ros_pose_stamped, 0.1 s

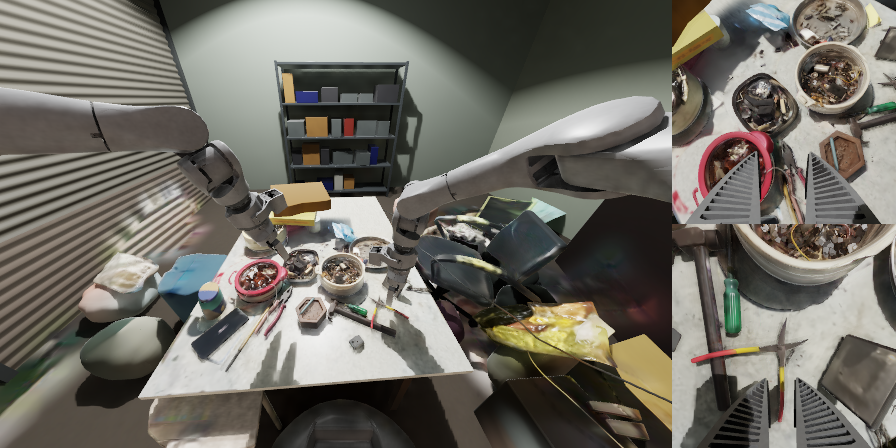R 489 -168 60, 0 0 -100, 87 -49 0, 28. L 525 212 252, 36 -12 -93, -62 -77 -14, 54. Base. Camera 47 26 665, 84 0 -54, 0 -100 0
right_pose: {position: {x: 0.4892, y: -0.1680, z: 0.0601}, orientation: {x: -0.862, y: -0.506, z: 0.002, w: 0.000}}
right_gripper: {position: 0.0284}
left_pose: {position: {x: 0.5248, y: 0.2123, z: 0.2523}, orientation: {x: -0.921, y: 0.338, z: -0.193, w: 0.003}}
left_gripper: {position: 0.0542}
base: {forward: 0.0000, left: 0.0000, turn_left: 0.000}

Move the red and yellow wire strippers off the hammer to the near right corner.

right_pose: {position: {x: 0.4892, y: -0.1695, z: 0.0577}, orientation: {x: -0.860, y: -0.510, z: 0.000, w: -0.001}}
right_gripper: {position: 0.0279}
left_pose: {position: {x: 0.5249, y: 0.2123, z: 0.2524}, orientation: {x: -0.921, y: 0.338, z: -0.193, w: 0.003}}
left_gripper: {position: 0.0550}
base: {forward: -0.0002, left: 0.0000, turn_left: 0.000}
